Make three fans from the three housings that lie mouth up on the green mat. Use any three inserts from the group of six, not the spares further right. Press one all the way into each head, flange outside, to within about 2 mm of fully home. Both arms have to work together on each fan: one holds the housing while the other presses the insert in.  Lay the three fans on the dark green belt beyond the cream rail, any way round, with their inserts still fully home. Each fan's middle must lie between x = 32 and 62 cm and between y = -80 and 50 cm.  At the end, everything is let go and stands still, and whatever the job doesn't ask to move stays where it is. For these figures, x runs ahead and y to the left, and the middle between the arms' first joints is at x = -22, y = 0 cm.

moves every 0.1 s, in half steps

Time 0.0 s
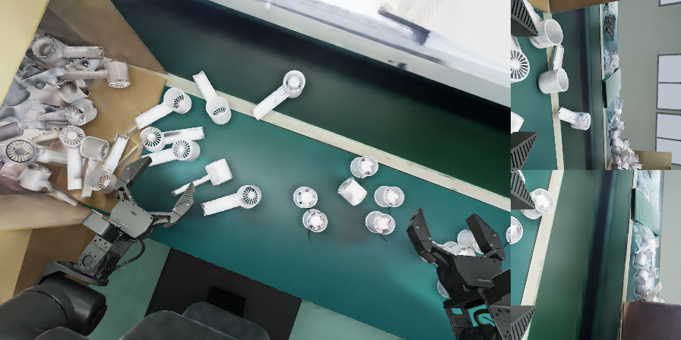C585 R594654244507558581599502490108e542640130 L451659268549529582586498449108e388604146

R482506499500494500460 L507504510497498499462
R462510499500490500460 L514508522496494500462
R445518498498486501460 L520504531497492499466e471528534
R437518496498484501476e497472451 L520502531497494497480e458528544
R435520495499484498491e505466446 L524506527495498498495
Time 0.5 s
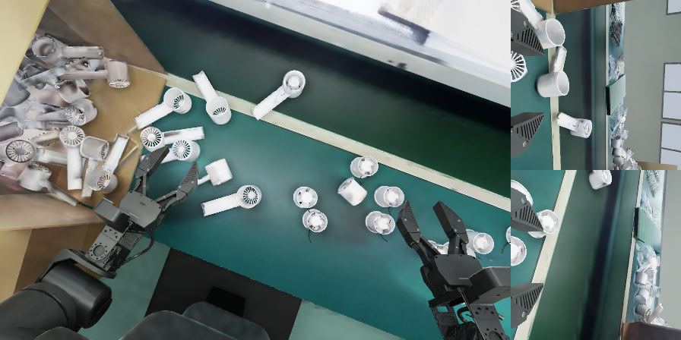C585 R583656245499558582600502500065e541636124 L454662274544533583589496454071e384609152

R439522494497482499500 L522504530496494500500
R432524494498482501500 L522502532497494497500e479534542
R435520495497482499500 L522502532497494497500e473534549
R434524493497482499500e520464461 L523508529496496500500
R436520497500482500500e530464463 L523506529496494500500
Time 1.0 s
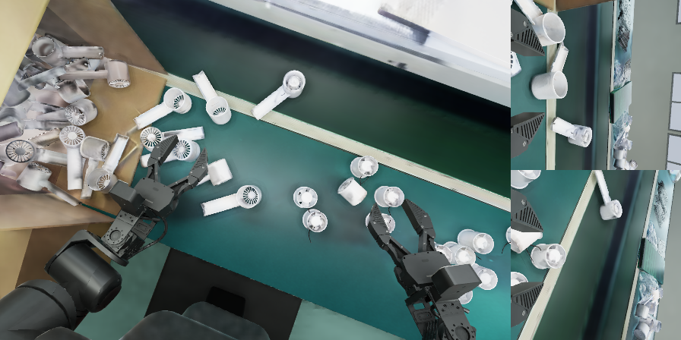C585 R568660245487558581599501515063e542629115 L458664281539537584591494460071e382618160

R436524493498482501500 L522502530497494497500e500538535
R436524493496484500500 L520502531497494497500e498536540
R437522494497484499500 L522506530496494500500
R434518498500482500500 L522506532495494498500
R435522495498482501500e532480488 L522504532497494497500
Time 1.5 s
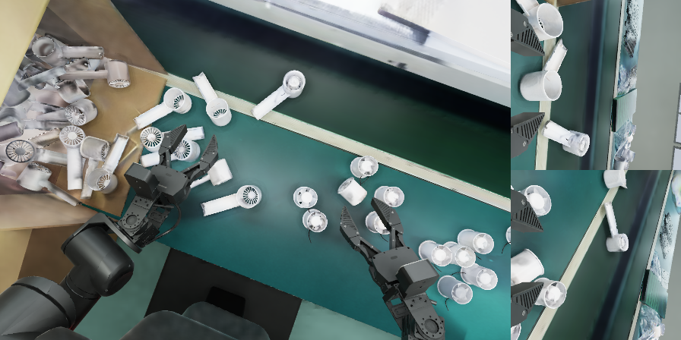C585 R552665244476559577596500529063e547624110 L463666288535540585594491466071e385627167

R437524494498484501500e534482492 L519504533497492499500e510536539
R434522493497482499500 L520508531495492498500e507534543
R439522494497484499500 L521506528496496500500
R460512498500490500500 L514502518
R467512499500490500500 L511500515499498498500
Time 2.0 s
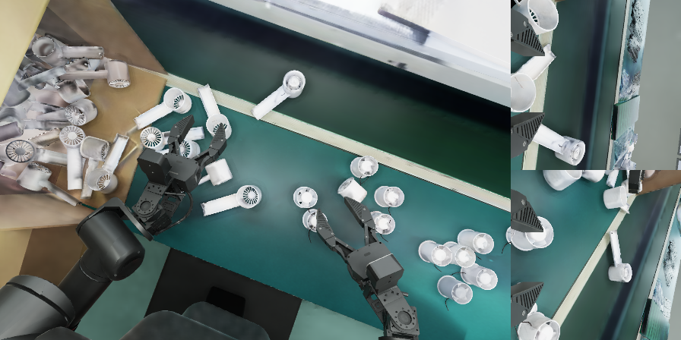C585 R539669243467559574591500541063e553622110 L466667294531543585595490471071e388634174

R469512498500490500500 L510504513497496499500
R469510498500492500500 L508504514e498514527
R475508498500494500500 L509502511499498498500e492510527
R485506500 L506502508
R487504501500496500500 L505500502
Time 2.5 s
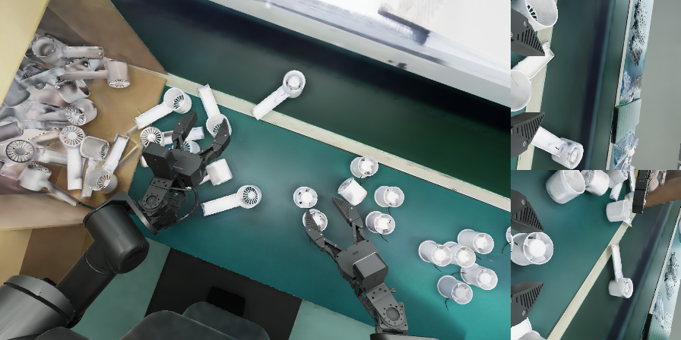C585 R533671243463559572589500546063e555621110 L468668297529544585596489473071e388636178

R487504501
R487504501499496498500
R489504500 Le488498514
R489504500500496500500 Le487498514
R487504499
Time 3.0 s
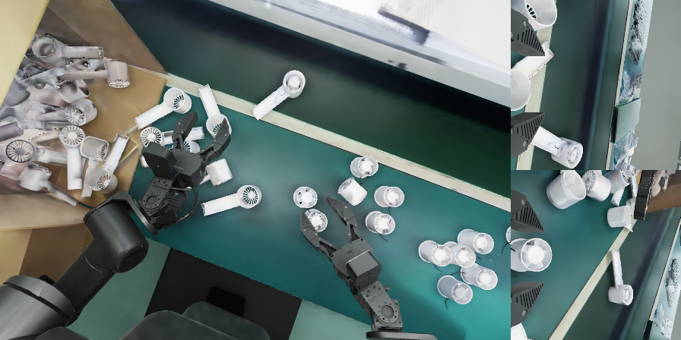C585 R530671243462560570588500548063e556622111 L468668297529544585596489473071e387636179

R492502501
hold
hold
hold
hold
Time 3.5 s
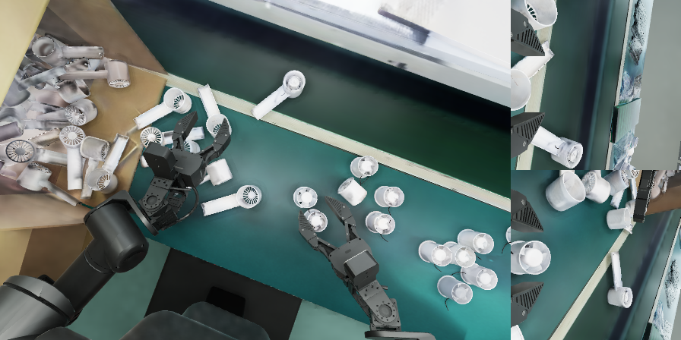C585 R529671243461560570588500548063e556622111 L468668297529544585596489473071e387636180

hold
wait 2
L502506484493500503500
L504512470485502506500
L510522472485502506500
L508532483487502506500
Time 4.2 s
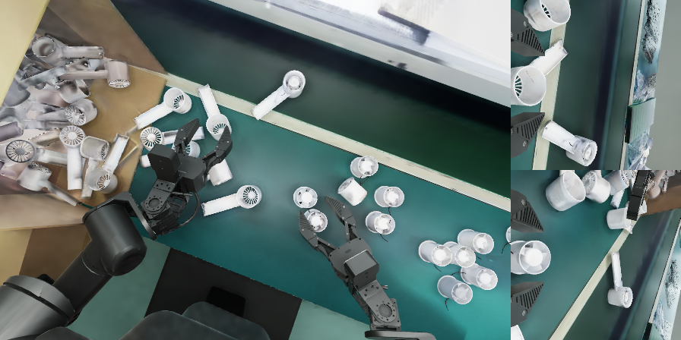C585 R529671243461560570588500548063e556622111 L469672292528552581596490473071e387636180

L512538503493500503500
L510536519
L509532520
L507526517
L504514509499500498460e498504516
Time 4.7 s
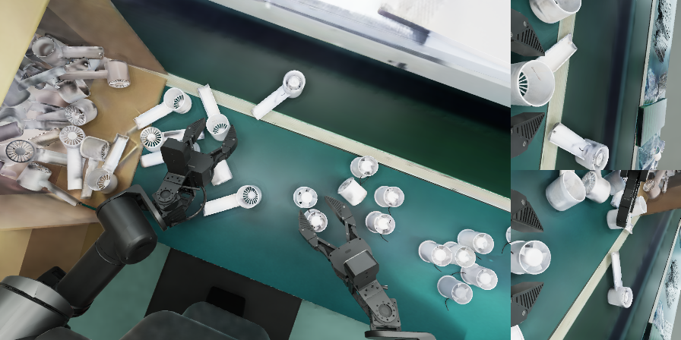C585 R529671243461560570588500548063e556622111 L471680295527554580596490473068e390639183

L503504503499500498460e493500514
L501500502500500500460
L502500499500500500460
L503484497500500500460
L504468494500500500460
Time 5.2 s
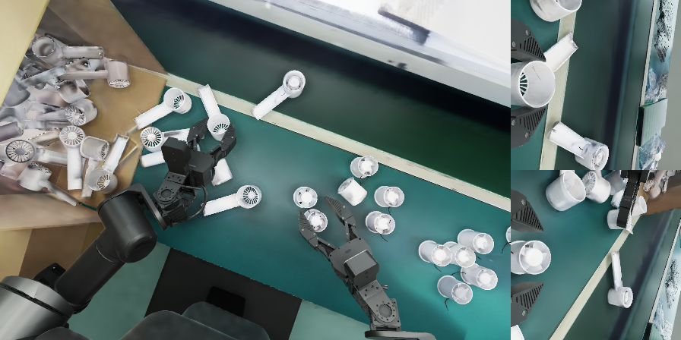C585 R529672243461560570588500548063e556622111 L472678295528554579596490474057e390640184

L518468481
L529478470501498502490
L541494459498496501490
L541498459
L528498473e503502501
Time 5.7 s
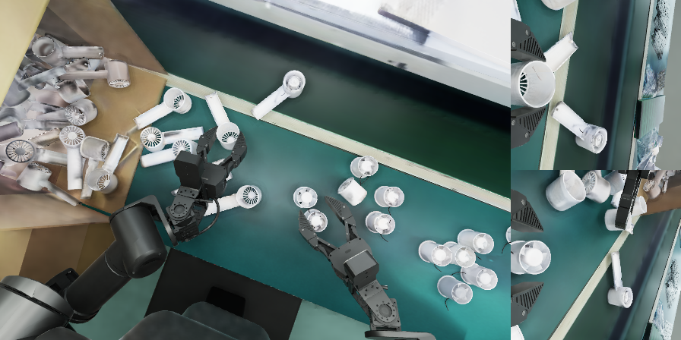C585 R529672243461560570588500548063e556622111 L479675288525555580597491476057e393640182

L521500478e498500505
L522502480500498500490
L524502479
L519502483
L512500488
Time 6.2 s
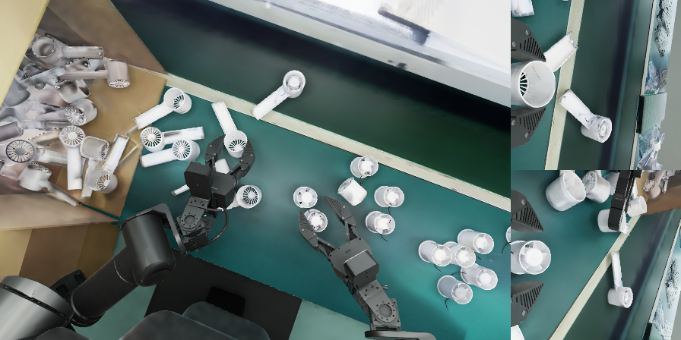C585 R529672243461560570588500548063e556622111 L483675283525555580597491476057e394641182

L512500488e496502511
L512500488e497502512
L513500490502500499490
L511500489
L508502492
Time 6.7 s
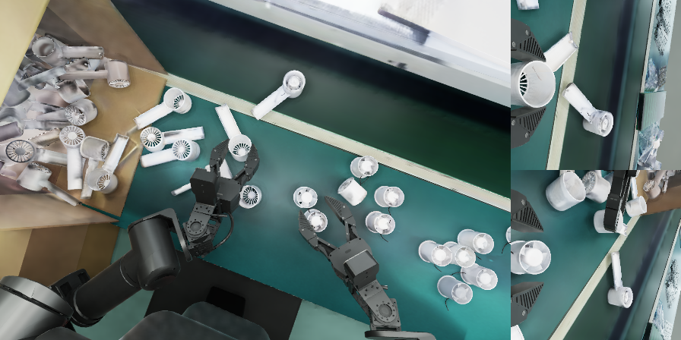C585 R529672243461560570588500548063e556622111 L486675281525554580597490477057e394641183

L503502497
Le499502507
Le499502507
hold
hold
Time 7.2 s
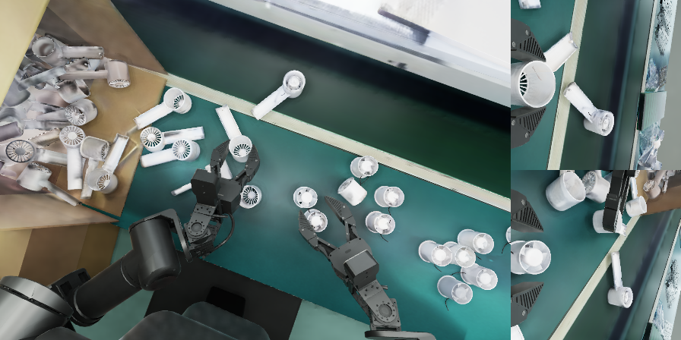C585 R529672243461560570588500548063e556622112 L486676280524554580597490477057e394641183

hold
R495514509 L499508498
R490526517 L499516498
R485532522 L498524496503498501490
R484532524 L498524494
R487528521 L501518491500500500518
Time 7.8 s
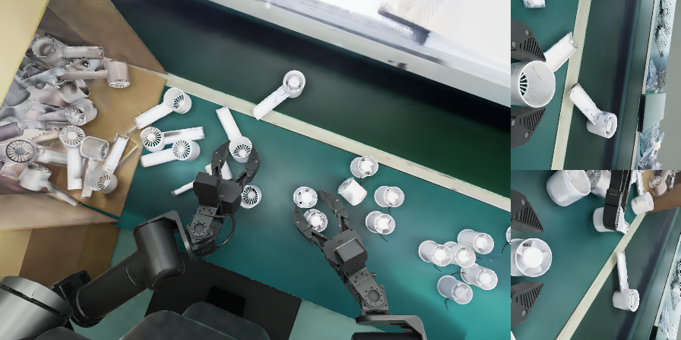C585 R527679247461560570587500548063e556626116 L486679280524553582597491478057e394641183

R490522517 L500506496500500500518e491500510
R493510509500498500460 L499504498498500501517e492500512
R497502503500498500460 L500502500500502500508
R498498501500500500460 L497486497
R498498501500500500460 L495472493
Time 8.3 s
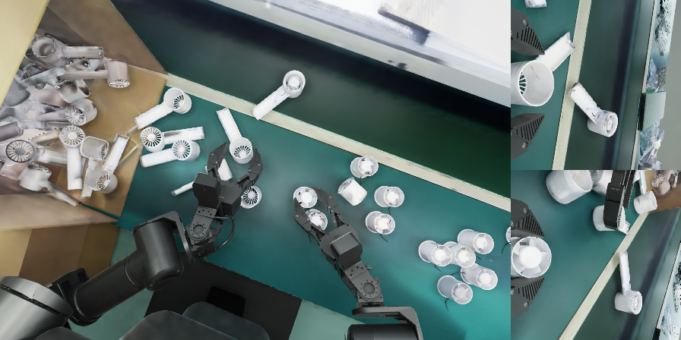C585 R526681248461560570587500549049e556628118 L486678280524553582597491477074e392641184

R498480501502500504460 L498462490495498493500
R498460501501502506460 L502460488492498486500
R499450503497510519490 L507466491490498481500
R496450506496516530490 L509474492489498479500
R501458508494518533490 L509478492490498476500
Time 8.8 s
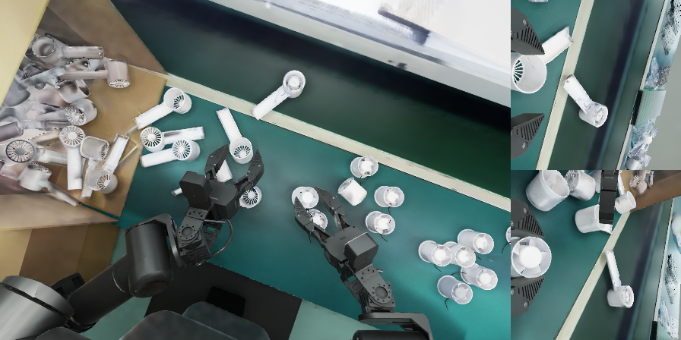C585 R525673249457556570589515542049e550630118 L488670277531555578595475479074e392639181

R503462507494518533490 L510482493490496476500
R504464509494520533490 L512486493488496477500
R502466510494520533490 L512486493488498477500e497496497
R502466510495520535490e462514514 L510486493488498477500e491496499
R504466509495520535490e470512515 L512488493488498477500
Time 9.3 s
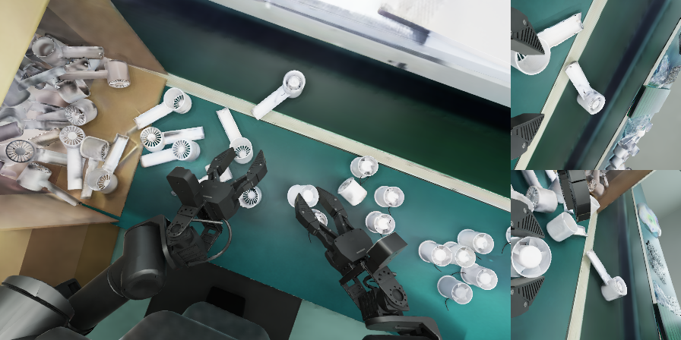C585 R524665250453547574585545526049e538634120 L491666275542555573587453485074e392638178

R508476509494518531490 L512488493488498477500
R506476513494518533490 L512488493488498477500
R505484511497512519490e484508513 L506494498492498486500e497498499
R507492506500506504490e517498495 Le495500504
R504494505497508514490 L506496498496498491500
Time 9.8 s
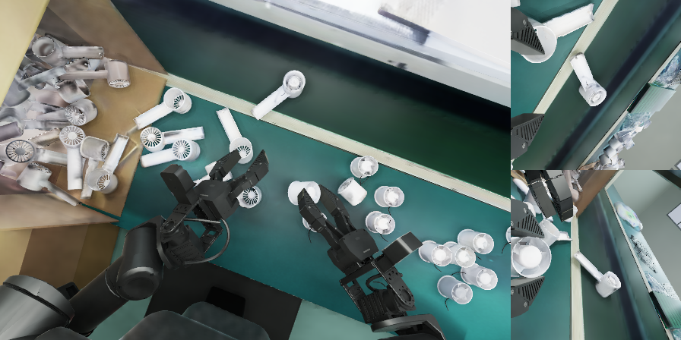C585 R525661252452541578578561516049e533636124 L493664274548553570580441490074e392637176

R499496503496508515490e495502504 L507496497496500491500e500498496
R504496505499504507490e515498496 L503500497e499498498
R502492506497508514490 L505498496493500490500
R502494504497508512490e496500502 L505496496493498490500e500498496
R502494506501504506490e517496493 Le501498497
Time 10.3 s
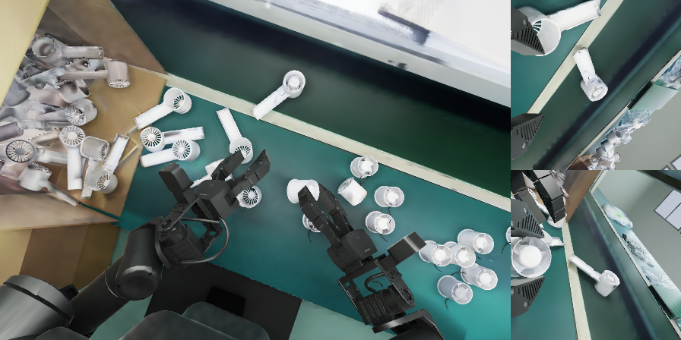C585 R525659253453538580572569510049e532637125 L495663274551552568576435492074e392637175

R501496506497508514490 L507496495493500490500
R497498503496508515490e502500499 L507496495493500490500e501498493
R500492511496510521490e497502503 L505494496493498488500
R501496506497506514490e510498498 L505494496495498489500e503498492
R501496513495512519490 L507492497494498485500
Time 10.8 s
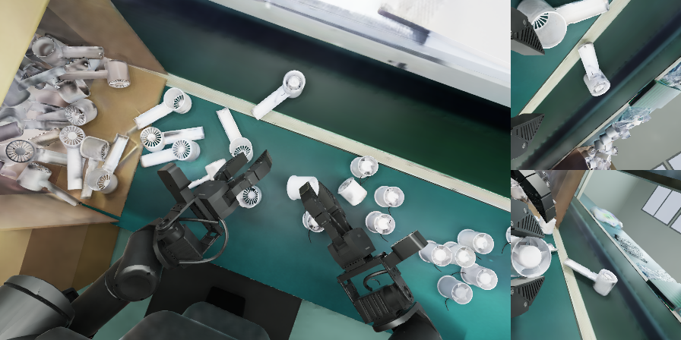C585 R525658255453534582562579503049e533637125 L497661273556550566569427496074e393637174

R498496510497508514490e506498498 L505498496493500490500e502498495
R497494514496510521490e506498498 L505496496493498488500
R496496517492514527490 L510492493490498481500
R497500512495510519490e499498498 L507496495492498486500e502498495
R496494517498512520490e505498496 L506496498493498488500
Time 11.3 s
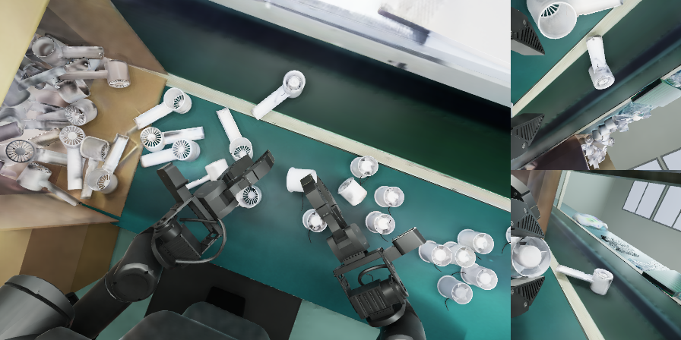C585 R524657259456529585546588494049e532637125 L499659272562546564559419501074e394636172

R494498518493514529490 L512492493490498481500
R492500523492516536490 L514490492488498477500
R498496516496512521490e507498495 L507498495490498487500e504498494
R499494518498512520490e517494488 L506496498492498486500
R492498517495512528490 L511492495490498481500
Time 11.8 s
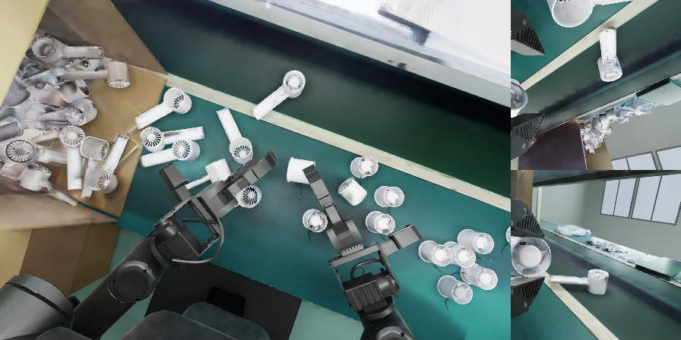C585 R524656263460523589523596485049e532637125 L502656270568540561545411509074e395636170

R490500522491516534490 L512492493486498478500
R496498515496512521490e505498496 L507496495492498486500e505498491
R496494517498510520490e518496492 L504498498493498488500
R494502507496506515490 L503498497494500492500
R493500509496508517490 L505498496493500490500
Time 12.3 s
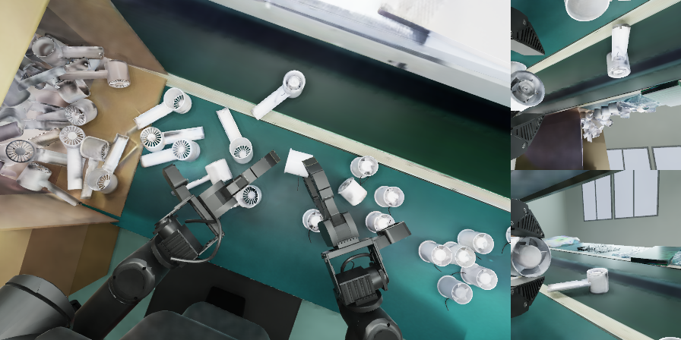C585 R523656267465520592503598480049e531637125 L504654269573535559533407515074e396635169

R497496514497510519490e512498497 L507496495493498488500
R496498515495510519490e524498494 L506496498493498488500e476504525
R492500508496506515490 L507496495493500490500e469504535
R493498509497506514490 L512496493495502489500
R498498512498508516490e513500501 L512494493494500485500
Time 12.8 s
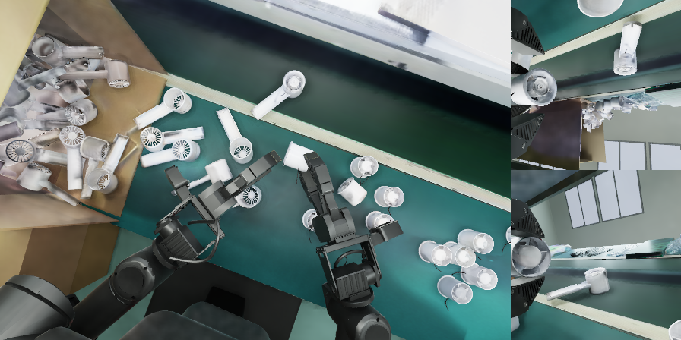C585 R522655270470518594487597477049e532637125 L506652269576530558522405520074e393636172

R498496512497508514490e527500497 L509496496493500488500
R493498505499502507490 L505500496495500493500e489502515
R494494502 L501500497e487502516
R500496500 L503502497
hold
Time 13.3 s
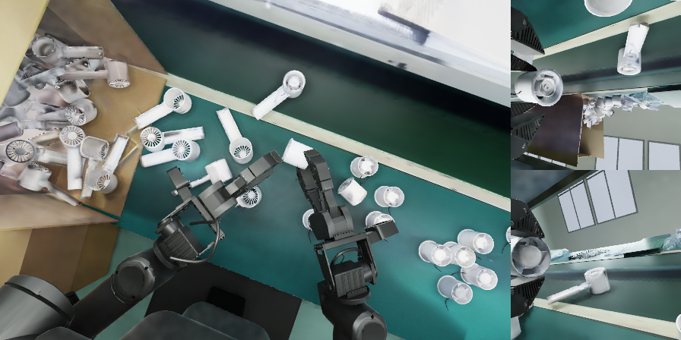C585 R522655271471517594482596477049e535637125 L507652268577528558518404523074e392636173

hold
hold
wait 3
L509502511
L518504523
Re540496496 L526502530
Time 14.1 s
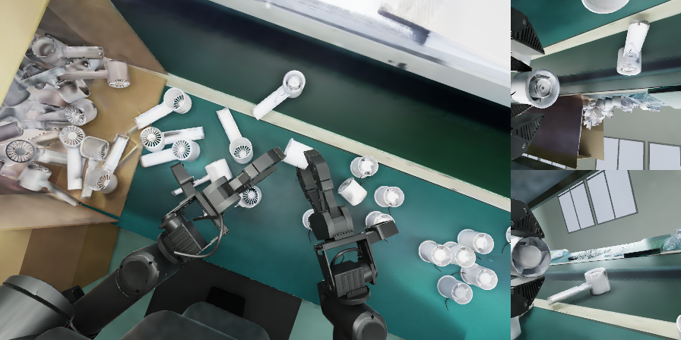C585 R522655271471517594481596477049e536637125 L509653271577529557518404523074e394638176

Re552494495 L528504529501502502500e518528547
R494500501 L524504527e509524551
R499496503 L521502524
Re535496500 L514500512500500500460
Re545494498 L506498504500500500460
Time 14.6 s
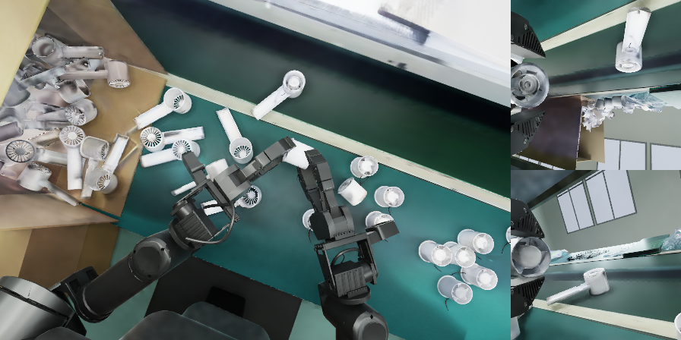C585 R522655271471517594482596477049e542636124 L514654276577529557520405523061e397643184

L503498501500500500460e490502517
L501500502500500500460e487500521
R497500499500500500526 L500500500500500500460
R497500499500500500526 L500500500500500500460
R505498481500500500523e532482484 L485500504502500504490
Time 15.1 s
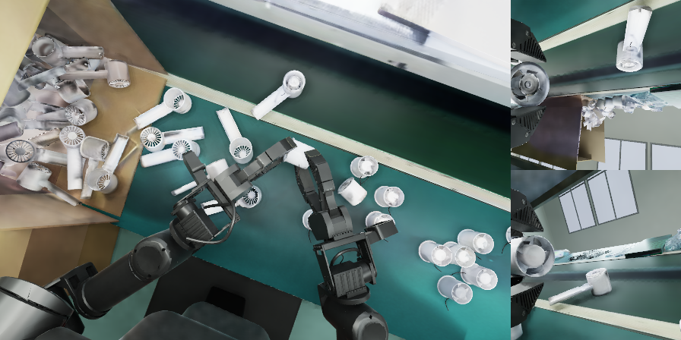C585 R522654271471517594482596477067e546635123 L513654276577530556520405523056e396643186

R522498465499500498510e536470467 L471498508504500509490
R518508451504492489500 L467498503507500517490
R519514448511486480500 L471498499509500522490
R512526458513482475500 L476498495510500524490
R507532471514480472500 L480496493510500524490
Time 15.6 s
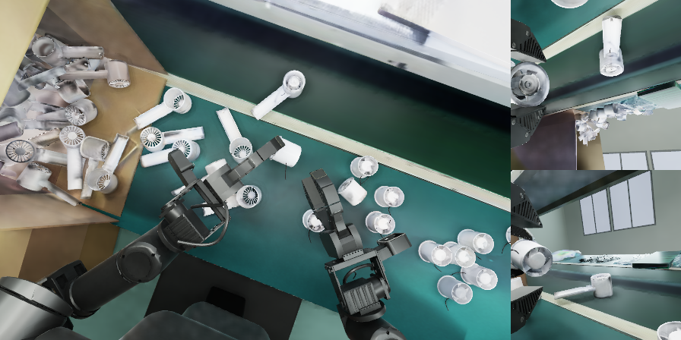C585 R524655261462512592497599486073e557628118 L506654277570539559537408516056e391641187

R496528486514478472500 L483498490509502522490
R492524497516478471500 L483498490509502522490
R487518506518478471500 L483498490510500524490
R482518510518478471500 L485496489510500524490
R480514513519478472500 L486498488509502522490
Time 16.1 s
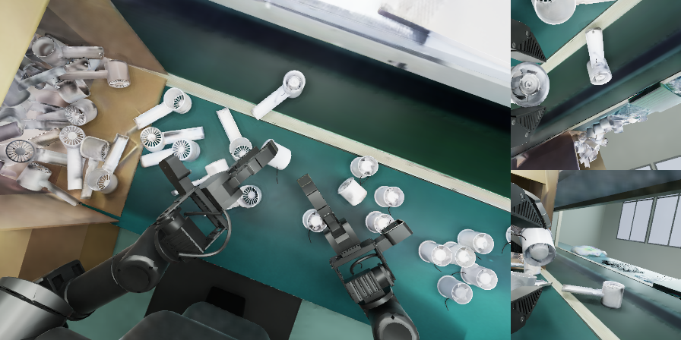C585 R520660260447509584523597504073e567628124 L501655275560548563556418509056e390641188

R478514516519478472500 L485498491509502522490
R477514517519478472500 L483496492509502522490
R477512518519478472500 L484494494509502522490
R477512517519478472500 L485494496512502523490
R477512518519478472500 L486494497512500523490
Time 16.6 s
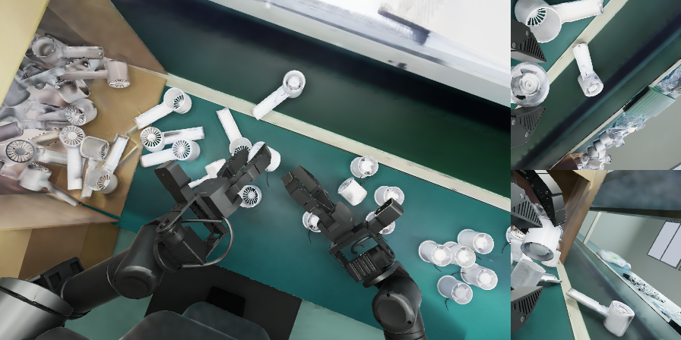C585 R513663264433511573543586527073e572631134 L496655274549555568573432502056e388640190

R477514517519478472500 L488494497509500522490
R477512518519478472500e510512544 L488494498509502522490
R477512517519478472500e507512543 L488492503511502521490
R476508519521480473500 L487494506512502523490
R476508519521478473500 L487494506510502524490
